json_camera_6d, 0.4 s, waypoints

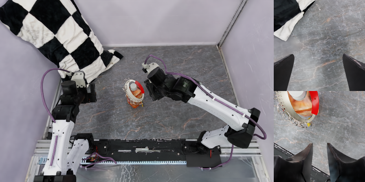R 79 7 800, -34 -11 93, 84 -49 25, 27. L -267 13 873, 2 -42 91, 100 -1 -3, 87. Camera 956, -3 -48 -88
{"right": {"position": [0.079, 0.007, 0.800], "rotation": [-0.427, -0.867, -0.255, 0.839, -0.486, 0.246], "gripper": 0.027}, "left": {"position": [-0.267, 0.013, 0.873], "rotation": [-0.022, -0.907, -0.421, 0.999, -0.009, -0.031], "gripper": 0.087}}

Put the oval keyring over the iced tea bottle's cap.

{"right": {"position": [0.078, 0.009, 0.803], "rotation": [-0.434, -0.867, -0.246, 0.838, -0.488, 0.244], "gripper": 0.026}, "left": {"position": [-0.267, 0.012, 0.872], "rotation": [-0.022, -0.906, -0.422, 0.999, -0.010, -0.031], "gripper": 0.087}}
